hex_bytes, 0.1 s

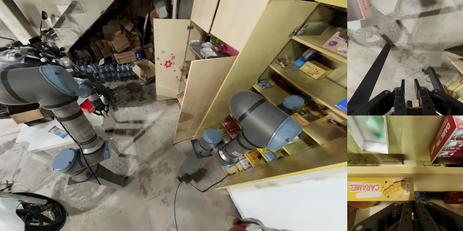R 914 505 517, 81 48 34, -39 0 92, 2. L -514 857 600, 28 91 -31, 72 1 69, 24. Camera 1078, 8 79 61, 99 -11 0

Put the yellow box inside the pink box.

7FD7FC7C6800800800FFF800800800800800800B96
